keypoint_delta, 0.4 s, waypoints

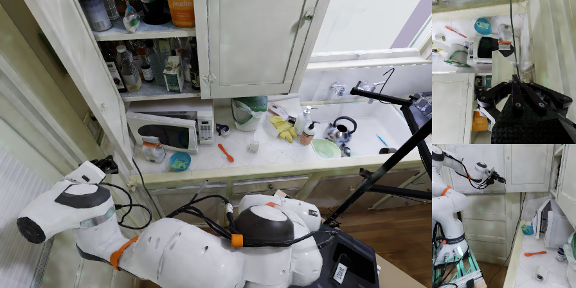R -372 634 441, 4 49 87, -100 -1 4, 0. Camera 1051, 0 78 63, 100 0 0

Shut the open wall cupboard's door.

R533500519498493504498493503
